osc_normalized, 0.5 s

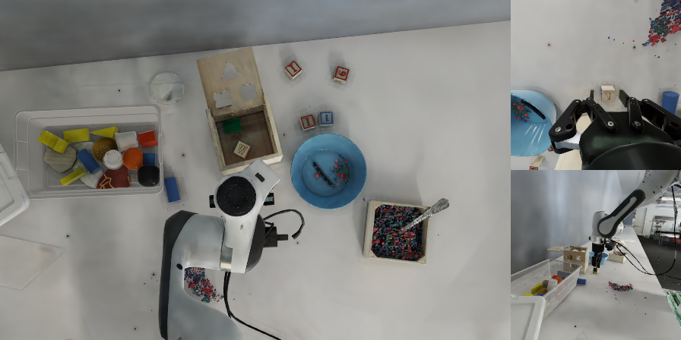R 528 -106 34, -1 -1 -100, 5 100 -1, 61. Camera 513 -136 1301, 7 0 -100, -9 -100 0

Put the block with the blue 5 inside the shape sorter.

[0.001, -0.001, 0.000, -0.004, -0.001, 0.002, 1.00]
